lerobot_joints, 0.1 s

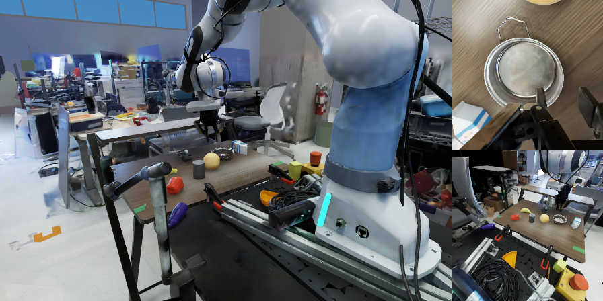R joints 11 49 -18 -88 9 131 33, 680 -59 84, -8 -10 -99, 65 75 -13, 36. Camera -251 462 416, 79 -50 -34, -54 -84 0
{"j1.pos": 11.4, "j2.pos": 49.1, "j3.pos": -17.9, "j4.pos": -88.2, "j5.pos": 9.5, "j6.pos": 131.2, "j7.pos": 33.2, "grip.pos": 41}

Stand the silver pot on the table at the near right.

{"j1.pos": 10.6, "j2.pos": 53.6, "j3.pos": -16.9, "j4.pos": -86.6, "j5.pos": 10.5, "j6.pos": 135.6, "j7.pos": 33.0, "grip.pos": 41}
